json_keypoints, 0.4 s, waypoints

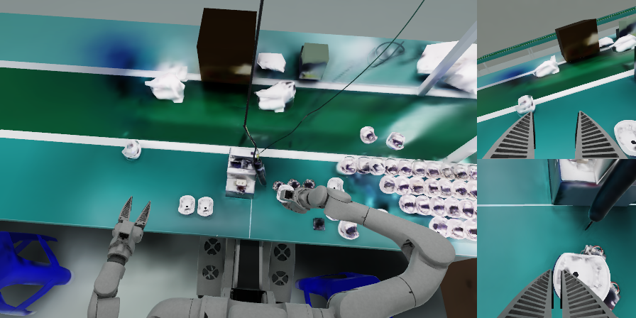R 461 -143 69, 24 27 -93, 97 -12 21, 11. L 368 453 202, 94 0 -35, -10 -96 -27, 62. Camera 35 57 1306, 45 2 -89, 7 -100 2
{"right": {"points": [432.5, -176.3, 180.3, 446.4, -141.4, 65.3, 476.3, -145.3, 71.9]}, "left": {"points": [255.2, 452.4, 244.4, 363.3, 413.4, 190.8, 371.7, 491.8, 213.3]}}

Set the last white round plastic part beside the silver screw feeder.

{"right": {"points": [352.2, -53.3, 178.2, 361.6, -15.4, 64.3, 381.1, -13.1, 68.5]}, "left": {"points": [255.3, 452.2, 244.6, 363.3, 413.1, 190.7, 371.6, 492.1, 213.4]}}
